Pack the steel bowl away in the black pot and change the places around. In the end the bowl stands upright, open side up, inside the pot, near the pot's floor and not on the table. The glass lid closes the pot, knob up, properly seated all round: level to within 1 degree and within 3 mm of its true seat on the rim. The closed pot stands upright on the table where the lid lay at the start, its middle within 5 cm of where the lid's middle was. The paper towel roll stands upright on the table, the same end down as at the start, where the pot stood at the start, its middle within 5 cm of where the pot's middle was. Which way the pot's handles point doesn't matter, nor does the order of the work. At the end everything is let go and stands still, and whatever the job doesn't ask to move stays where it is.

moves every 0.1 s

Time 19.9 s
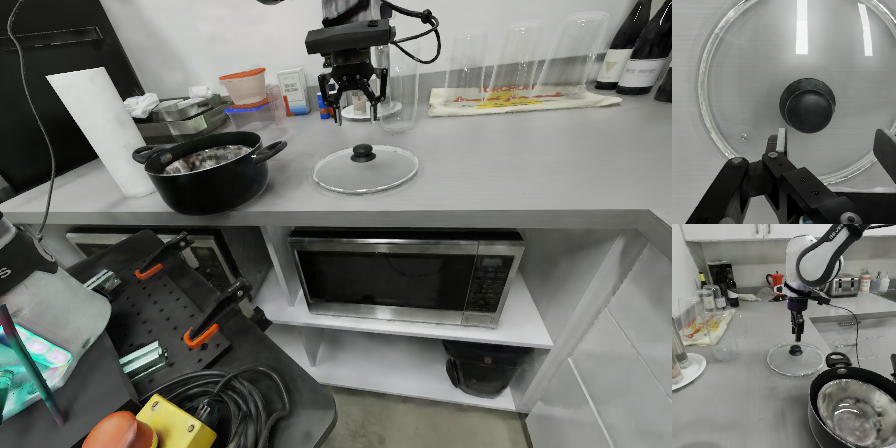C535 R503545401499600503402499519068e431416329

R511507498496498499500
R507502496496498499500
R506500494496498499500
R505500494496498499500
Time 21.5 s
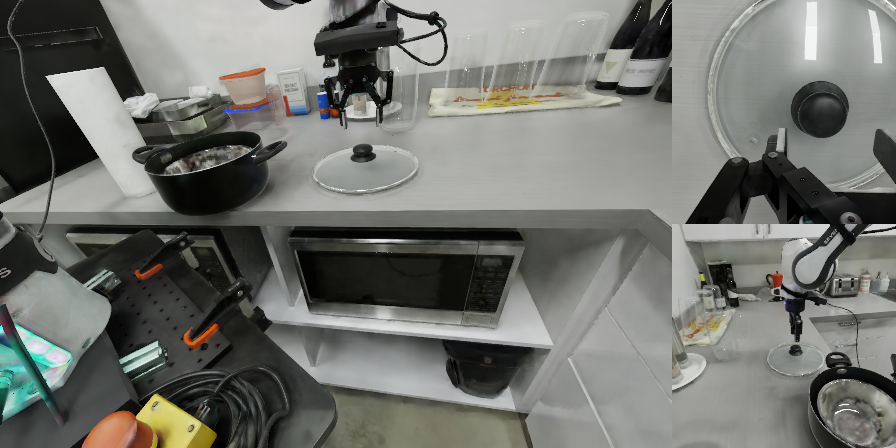C535 R506546401499600499401500517068e433418331

hold
R500508500
R501516500
R501527500
R502536501
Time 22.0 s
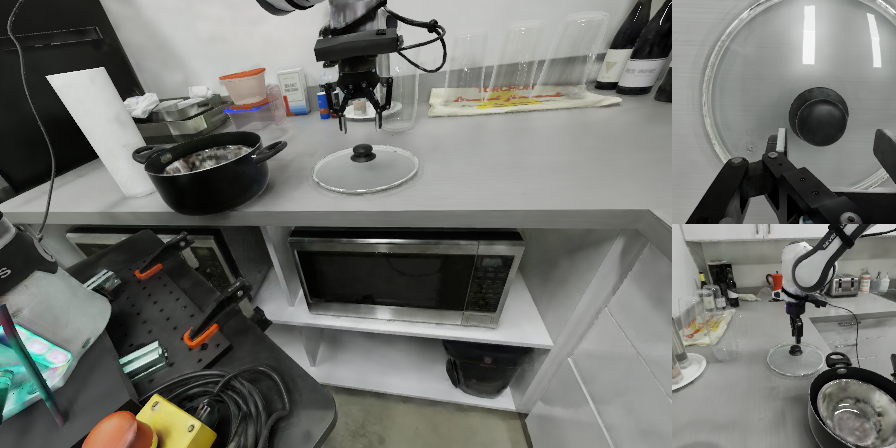C535 R505550400498600498401499517068e434419332

R504536503
R505534505502500498500
R505526505503500498500
R505518506503500498500
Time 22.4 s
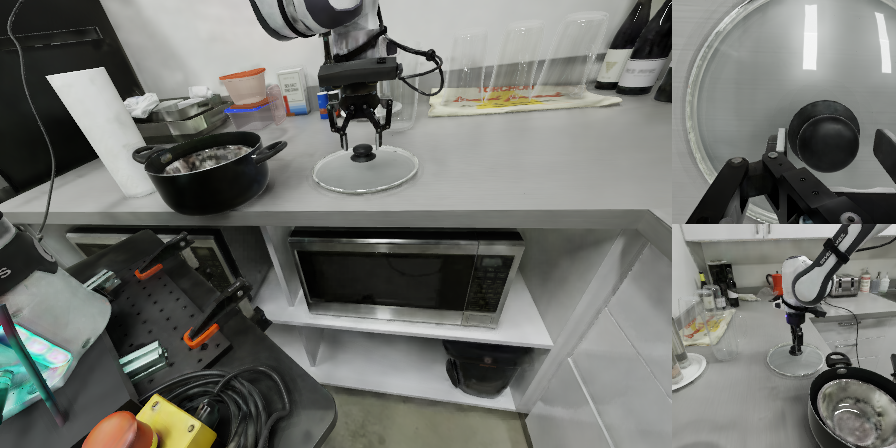C535 R505559399498600497401498517068e437423336

R504508504503500498500
R503501503503500498500
R503498503503500498500
R503498503503500498500
R503498503503500498500
R502498503503500498500
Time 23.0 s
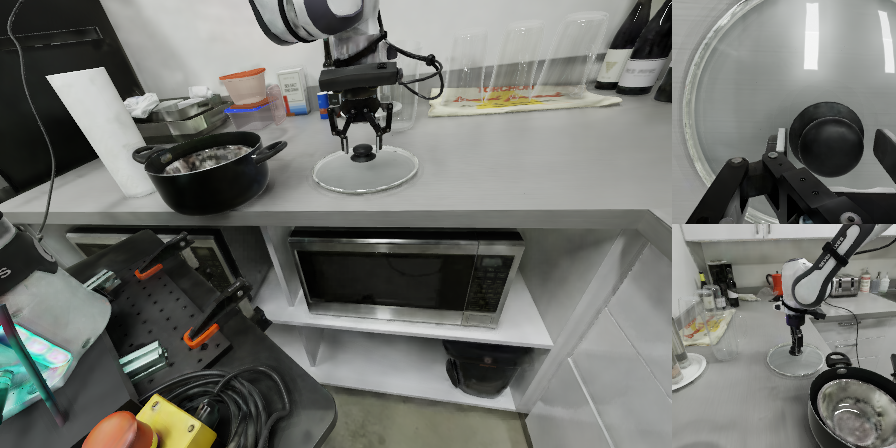C535 R505560400498600497401499517068e438424336

R502499503503500498500
R501499501
hold
R498500498
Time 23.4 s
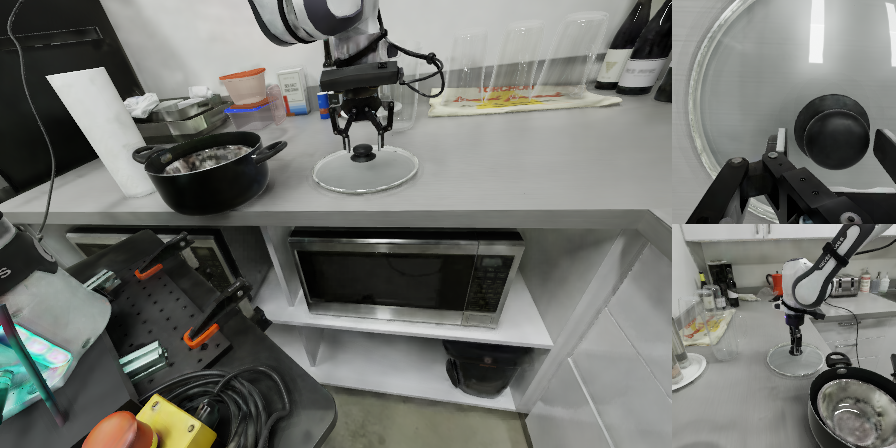C535 R506560401500600499401500517068e438424336

R497500498
R498499498
R498498499
R499497499
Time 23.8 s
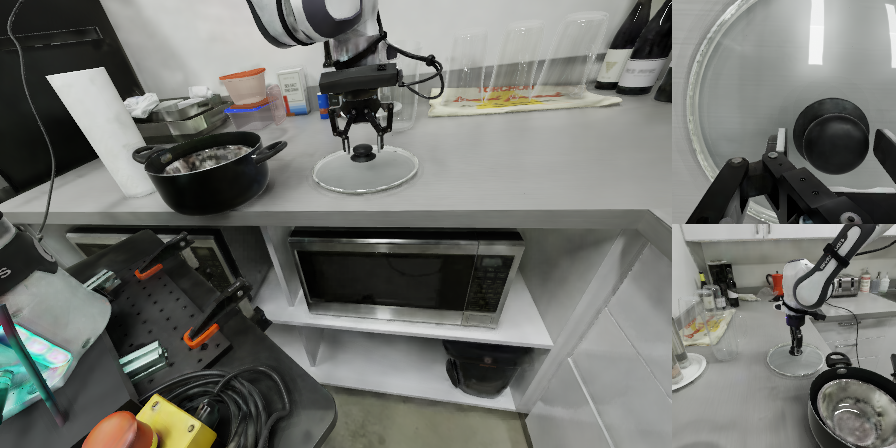C535 R506560400500600499401500517068e438424336

R499497500
R498498500
R498499501
R498500501
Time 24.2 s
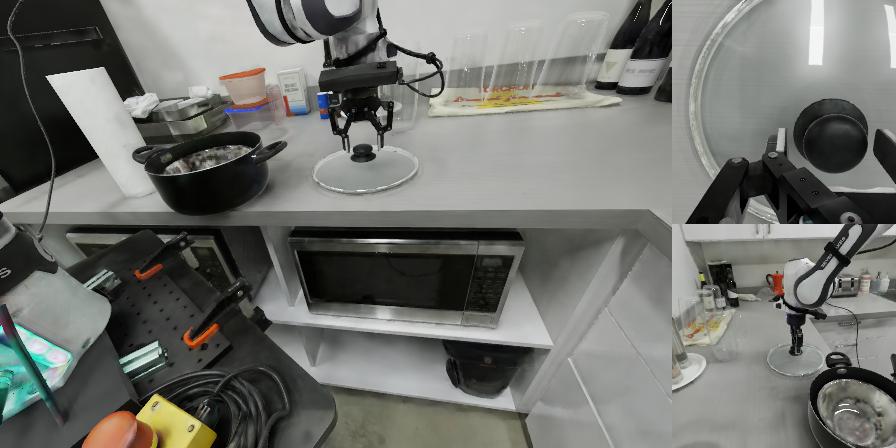C535 R506559400500600500402500517068e437423335

R499501501
hold
R500500501500500500460
R500500500500500500460
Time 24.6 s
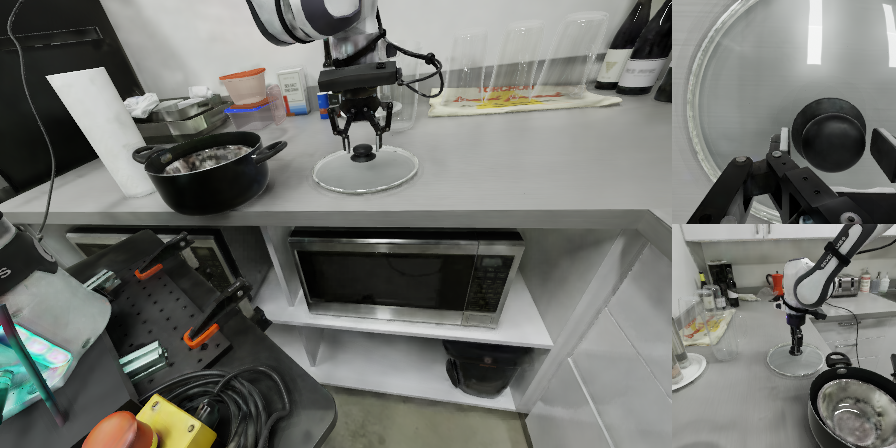C535 R506559400500600500402500518058e437423335

R500500500500500500460
R500500500500500500460
R501500500500500500460
R501500500500500500460
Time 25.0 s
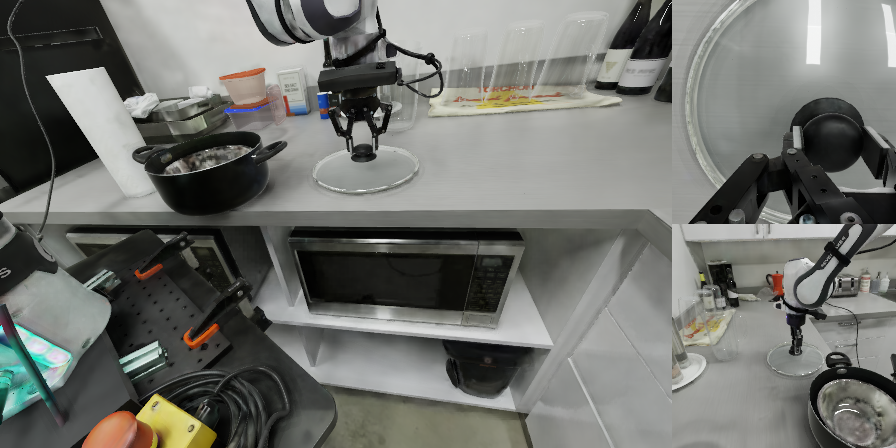C535 R506559400500600500402500518047e437423335

R501491500500500500460
R501483500
R499464500
R498444501500500499490
R491420503499500498490
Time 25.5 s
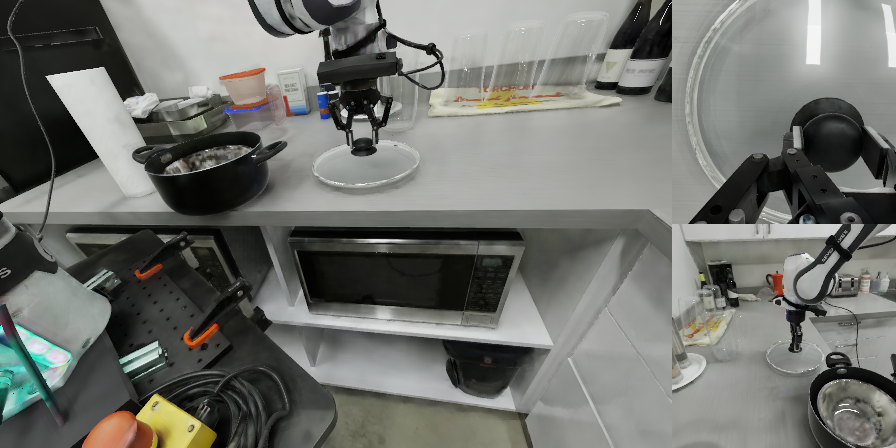C535 R506554401500600500402500518047e435420333

R484403505
R467402510498500497490
R453408513498500496490
R434430509497501495490
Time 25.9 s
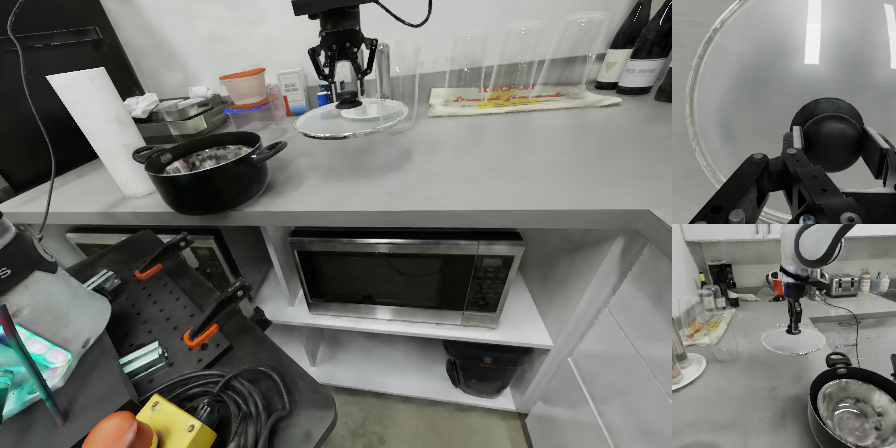C535 R498529406501600502401501515047e424411325

R420451502497502494490
R411472490496502493490
R408484481496503493490
R409492474497503493490
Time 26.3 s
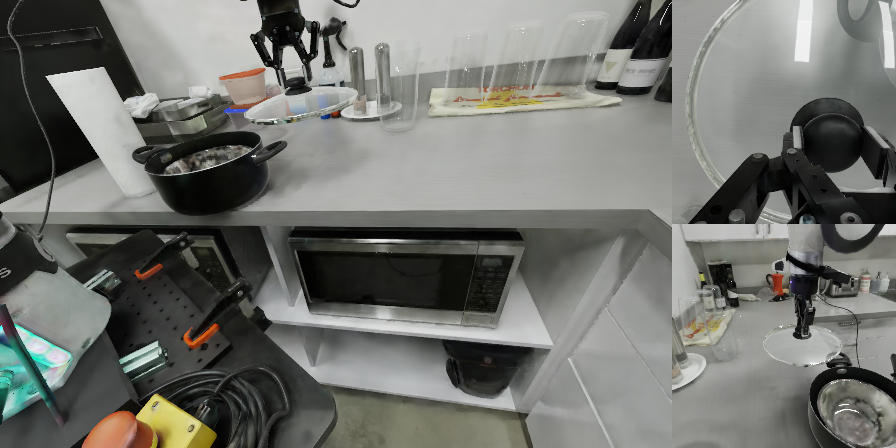C535 R470522407503600499401504515047e411405316

R412495471499503492490
R415497471500503491490
R417498472501502491490
R423498475502502491490
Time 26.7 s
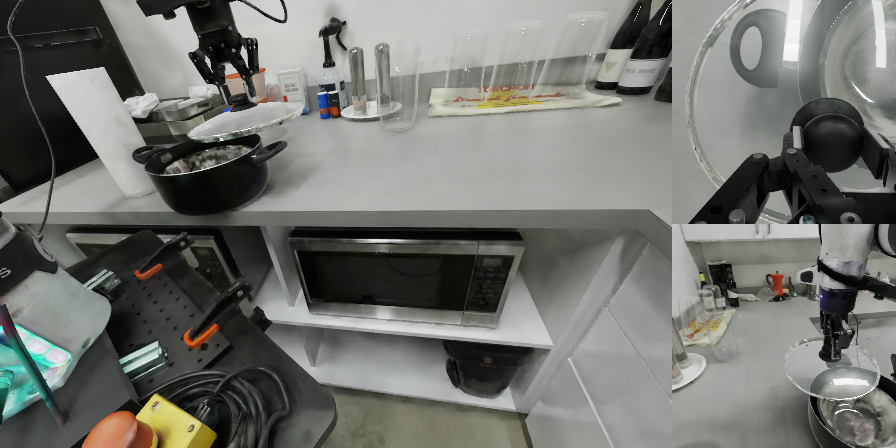C535 R442525399506600495401507515047e400402305

R430498478503502492490
R444497483503503492490
R454496487504503494490
R470495494504503495490
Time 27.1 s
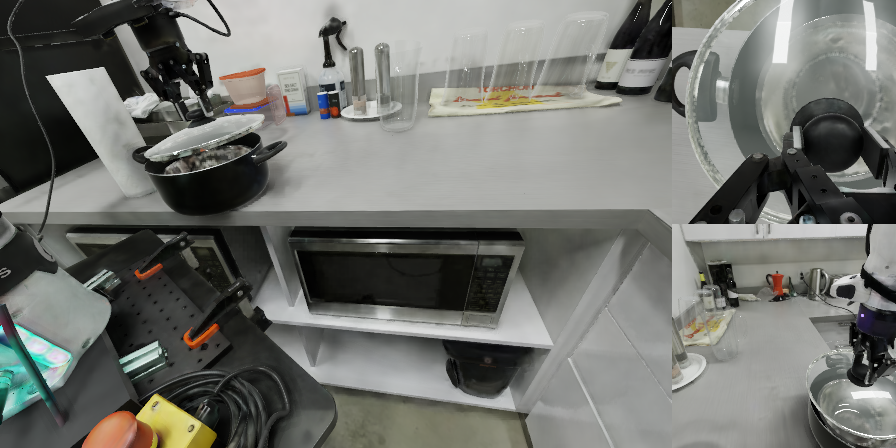C535 R423528392511599494402512514047e393402296

R480495499504503496490
R491493504504503497490
R496491507504503498490
R499490509504502498490
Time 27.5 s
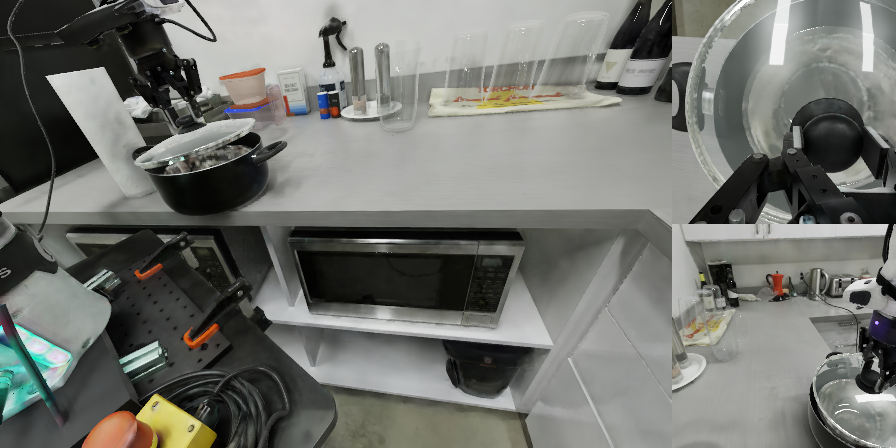C535 R419529390512599494402513515047e392402294

R499489509504502498490
R499489509504502498490
R500488509504502498490
R500489508503502498490
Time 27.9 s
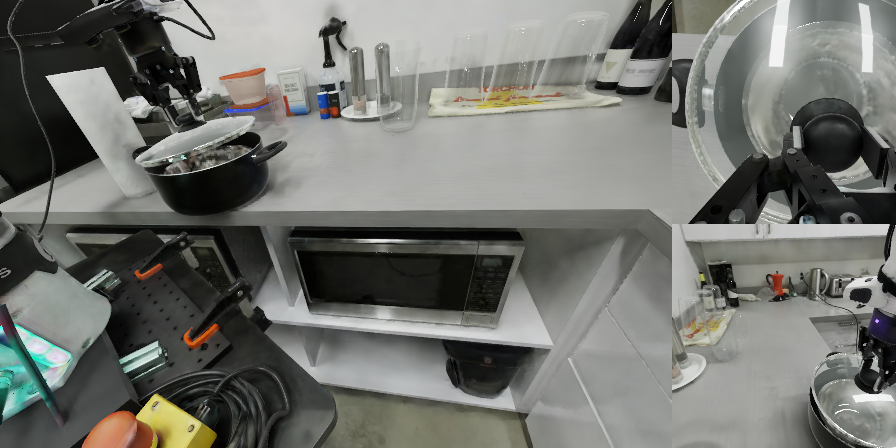C535 R419528391513599496402513516047e391402293

R500492506
R501495504
R502498502
R502500501
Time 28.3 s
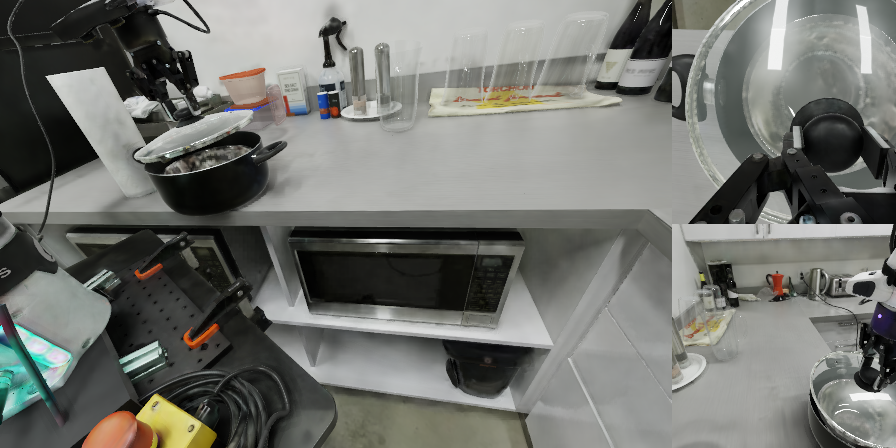C535 R419526392514599498403514517047e391402292

R502501501
R502501501
R502501500
hold
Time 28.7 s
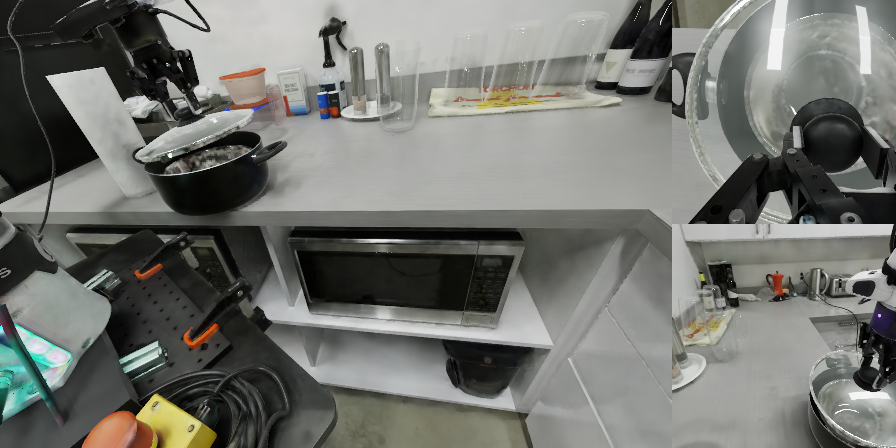C535 R419526393515599499403515517047e391402292

hold
hold
hold
hold
R500504500
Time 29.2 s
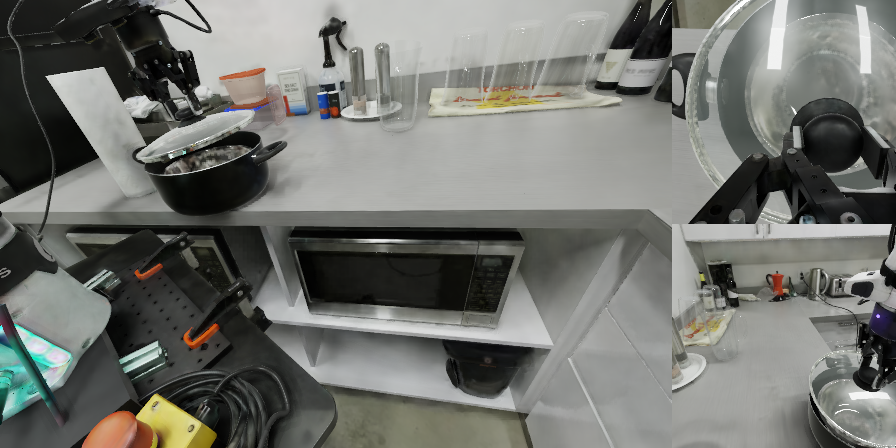C535 R419526393514599498403514517047e391402293

R501507499
R501510499
R501512499
R501512501
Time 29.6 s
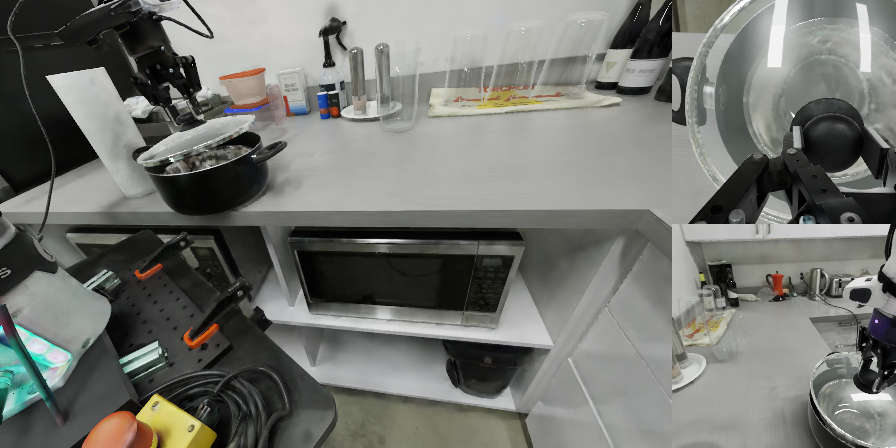C535 R419529392514599496402515517047e392402294

R501511502
R497509504502500501490
R494507504
R493507504503500503490
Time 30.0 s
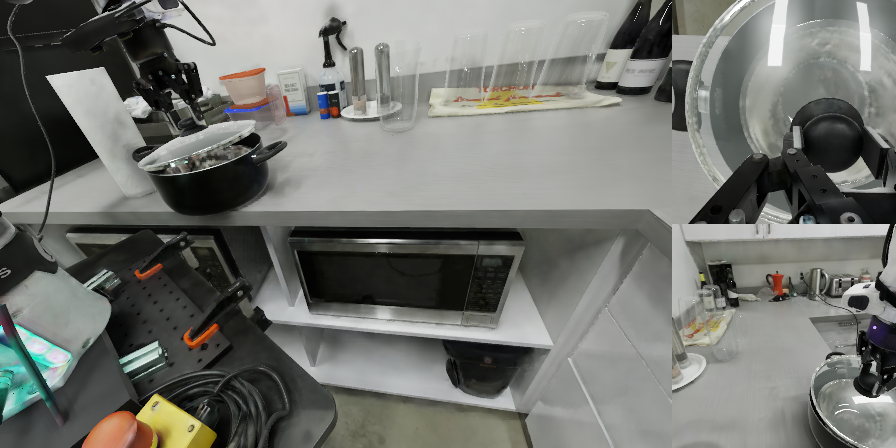C535 R419531392514599495402514517047e393402296

R492508505503500505490
R492511504504500508490
R492513504504500511490
R493515503504499512490
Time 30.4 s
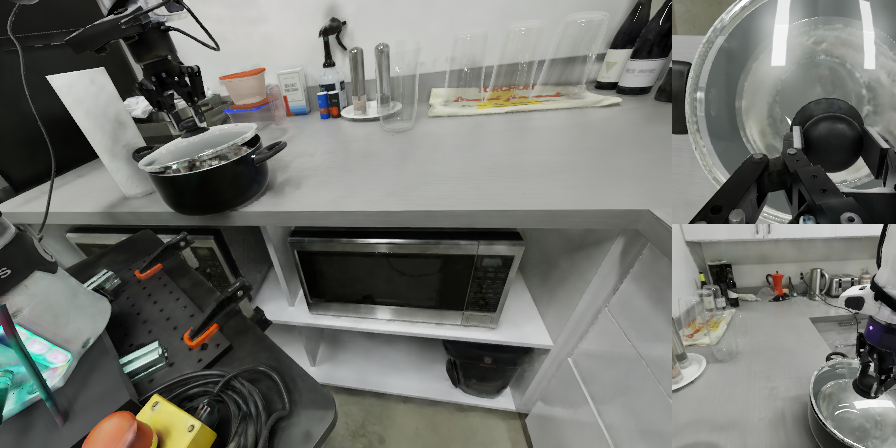C535 R419532392509600496402510518047e394402297

R493516502504499512490
R495514502504498509490
R496513501504498506490
R495510501503498504490
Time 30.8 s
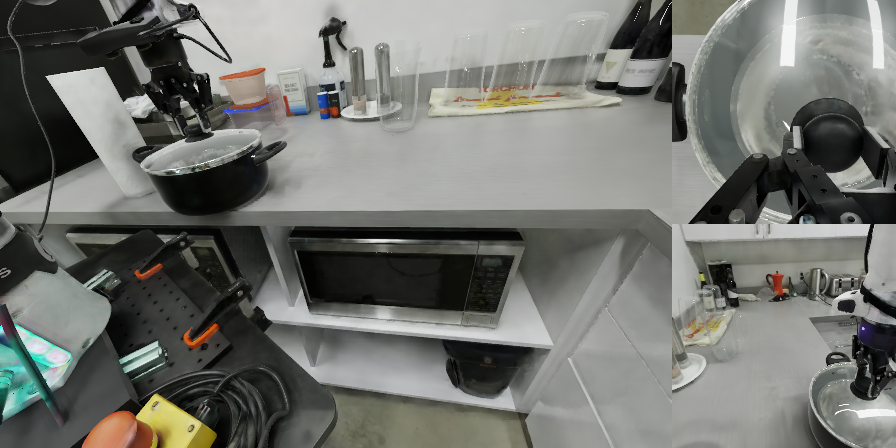C535 R420534392503600497402503518047e396402299

R494508501503498503490
R493508501503499503490
R493508501503499503490
R493508501503499503490
R493508501503499503490
R493508501503498503490
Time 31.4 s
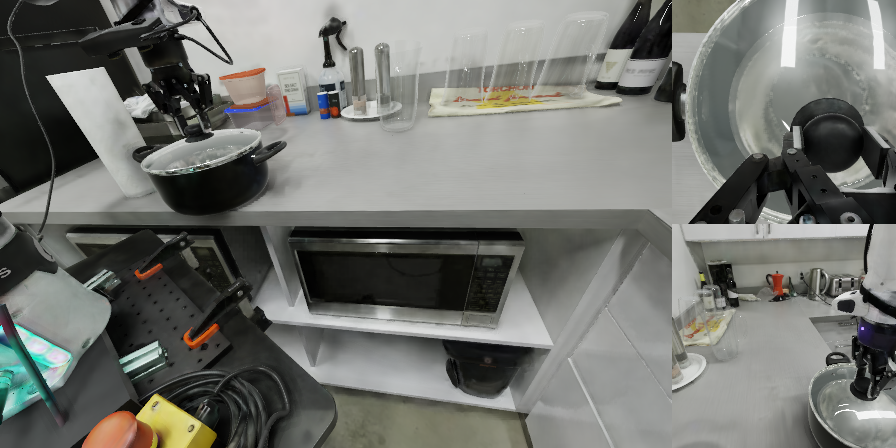C535 R420535393501600498402502518047e396402299

R494507500502499502490
R494507499
R494506499
R495506498
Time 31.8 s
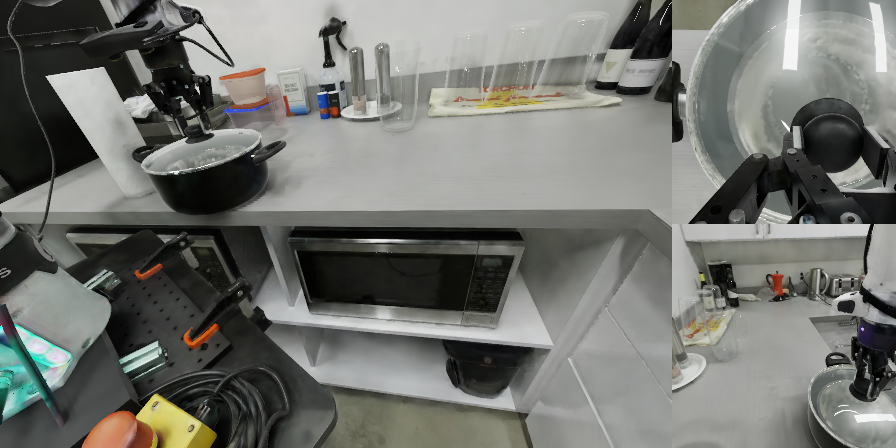C535 R420535393501600499402501518047e396402300

R495505498
R495505498
R497503499
R499500500
R499499500501499501517
R499498500501499501517
R499497500501499500517
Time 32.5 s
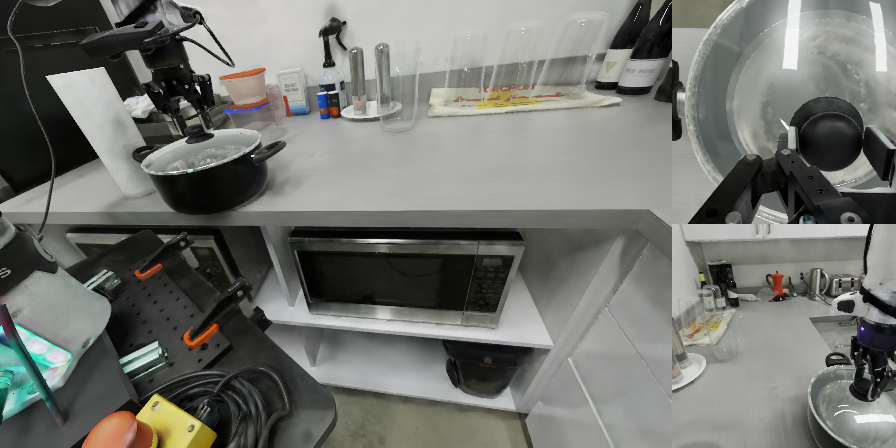C535 R420535393500600499402500518059e396402299

R499496499500499500510
R501487497
R502479497
R507469495
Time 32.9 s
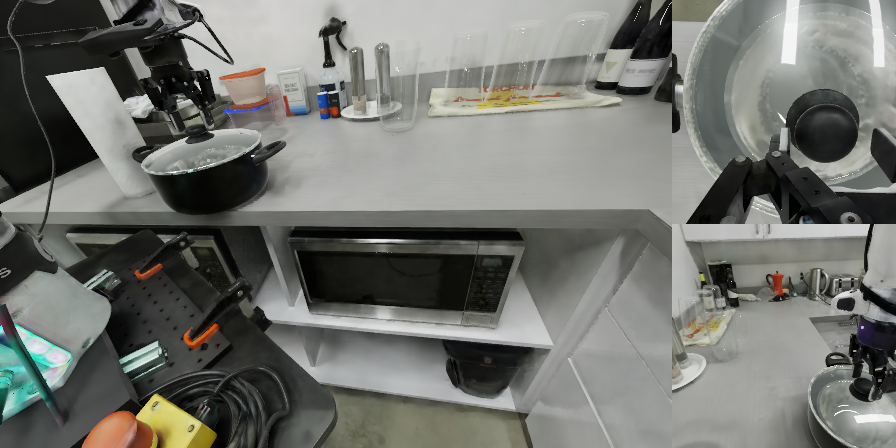C535 R420533395500600501401500517064e396402298

R512462490
R533465483498502501462
R551472477498503501462
R571488472498504501466
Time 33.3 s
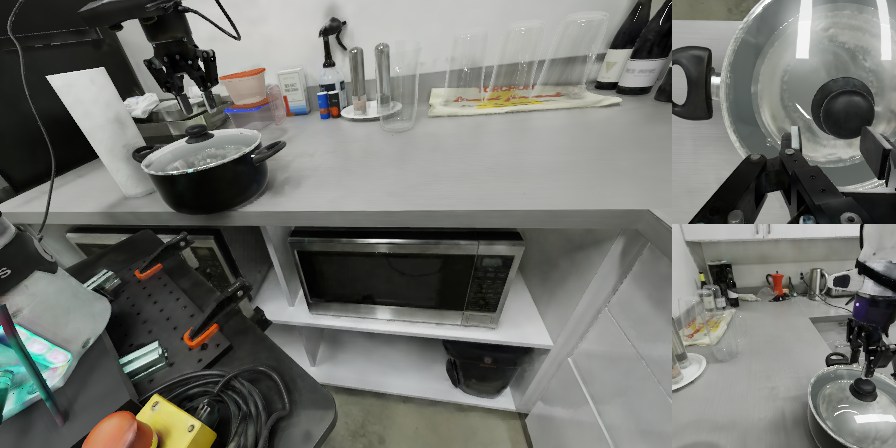C535 R428525393500600502402499519044e395402294

R582501469498504500476
R585512469497504499486
R584519472496503499500
R573522479497502499500
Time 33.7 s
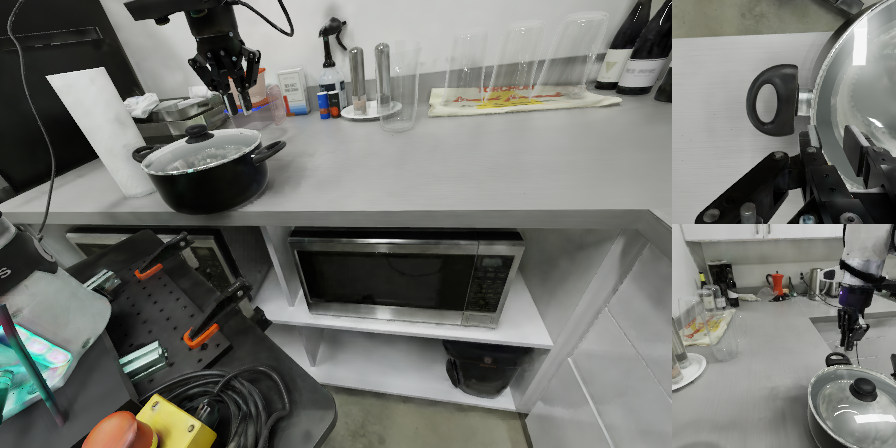C535 R451527385499600503403498524025e399402295

R564522485497501499500
R546520490497500498500
R532518493497499498500
R519512496497499498500
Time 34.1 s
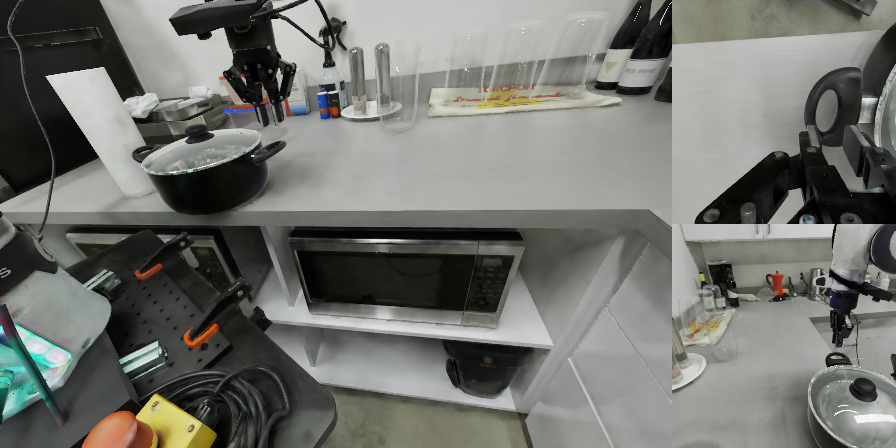C535 R463533383499600502403498526025e405402302

R513506496497499498500
R510501496498499498500
R509499495
R509499495
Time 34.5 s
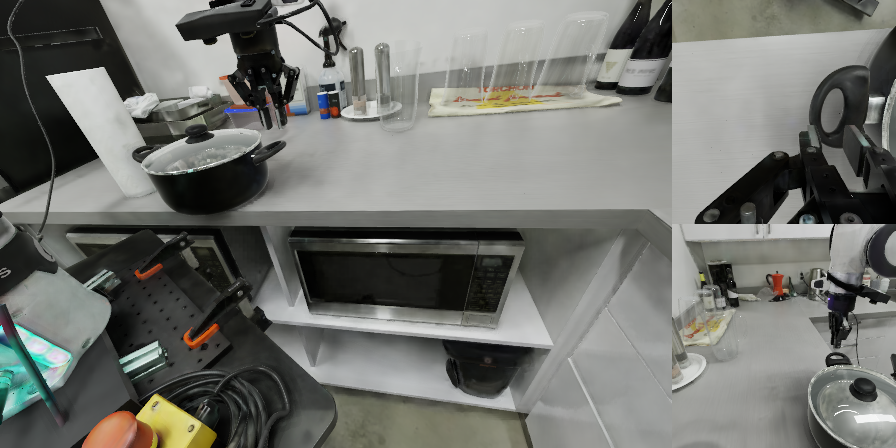C535 R464534383499600501403498526025e406402304

R508499494
R507499495
R504499496
R502500498
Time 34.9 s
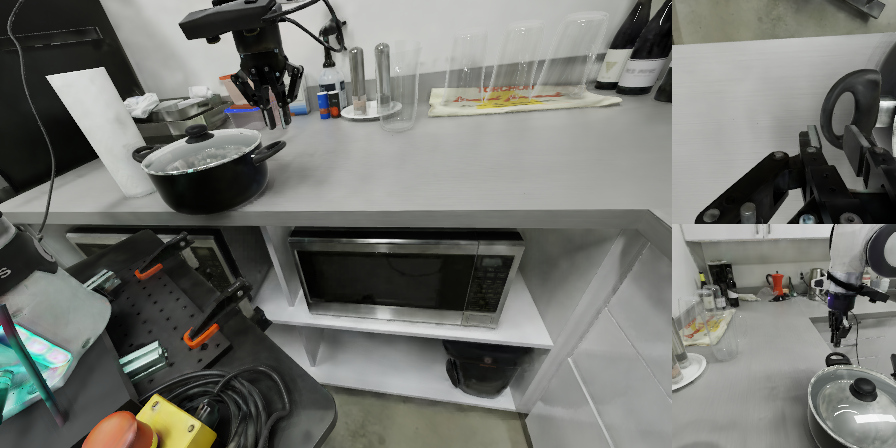C535 R466534382500600500403500525025e406402304

hold
hold
hold
hold
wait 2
